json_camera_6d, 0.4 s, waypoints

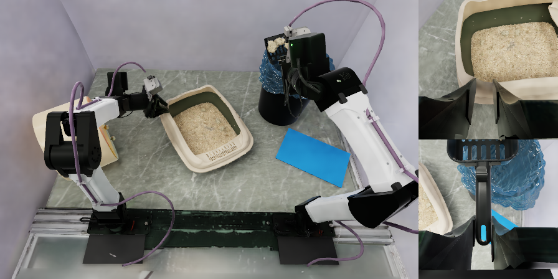R 244 -171 715, 10 -43 90, 97 -17 -19, 22. L -164 -125 923, 85 -14 51, 39 82 -42, 26. Camera 848, 2 -54 -84
{"right": {"position": [0.244, -0.171, 0.715], "rotation": [-0.234, -0.888, -0.397, 0.967, -0.169, -0.192], "gripper": 0.022}, "left": {"position": [-0.164, -0.125, 0.923], "rotation": [0.364, -0.557, -0.747, 0.388, 0.820, -0.422], "gripper": 0.026}}

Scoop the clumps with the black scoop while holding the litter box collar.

{"right": {"position": [0.306, -0.184, 0.706], "rotation": [-0.389, -0.872, -0.298, 0.889, -0.270, -0.371], "gripper": 0.000}, "left": {"position": [-0.169, -0.101, 0.938], "rotation": [0.383, -0.635, -0.671, 0.412, 0.767, -0.492], "gripper": 0.026}}
